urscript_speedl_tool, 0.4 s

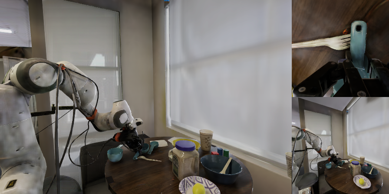R -52 398 850, 30 94 15, -84 19 50, 24. Camera 427, 0 7 100, 100 2 0

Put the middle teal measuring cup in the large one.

speedl(in_tool([0.087, 0.050, -0.210, 0.06, 0.48, -0.52]), a=5)
rq_move(255)
